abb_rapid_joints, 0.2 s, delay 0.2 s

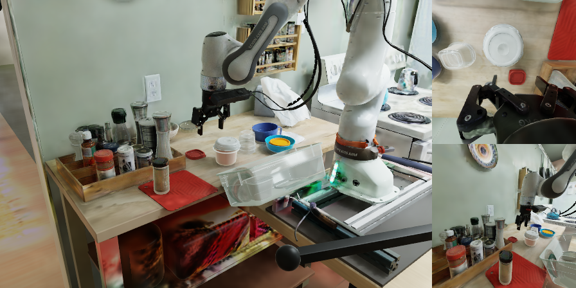R joints 17 1 20 -144 -9 150 43, 390 288 109, 11 0 -99, -3 100 -1, 87. Camera -598 973 572, 75 -54 -39, -58 -81 0
MoveAbsJ [17.4,0.9,20.0,-144.2,-9.2,150.1,43.0], vmax, fine, tool0;
g_MoveTo 87.2;

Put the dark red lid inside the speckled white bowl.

MoveAbsJ [18.9,13.6,16.3,-136.4,-25.1,156.8,55.2], vmax, fine, tool0;
